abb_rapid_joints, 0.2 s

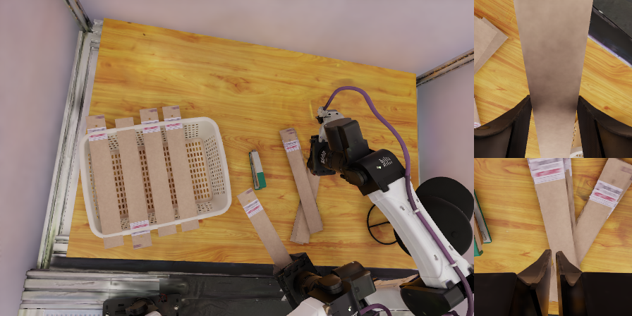R joints 23 112 98 -59 6 17, 383 -152 126, 31 1 -95, 8 -100 1, 4. L joints -74 114 105 -79 7 78, 120 -55 142, -12 -7 -99, -47 88 -1, 43. Camera 302 198 827, 13 -19 -97, -2 -98 19
T_ROB_R: MoveAbsJ [23.1,111.9,98.3,-59.0,6.0,17.5], vmax, fine, tool0;
T_ROB_R: g_MoveTo 4.2;
T_ROB_L: MoveAbsJ [-73.6,113.9,104.9,-79.3,7.4,78.1], vmax, fine, tool0;
T_ROB_L: g_MoveTo 43.0;

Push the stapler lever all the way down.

T_ROB_R: MoveAbsJ [28.5,110.3,95.4,-57.9,7.0,21.7], vmax, fine, tool0;
T_ROB_R: g_MoveTo 4.3;
T_ROB_L: MoveAbsJ [-75.8,116.0,99.4,-74.2,10.1,84.1], vmax, fine, tool0;
T_ROB_L: g_MoveTo 0.4;
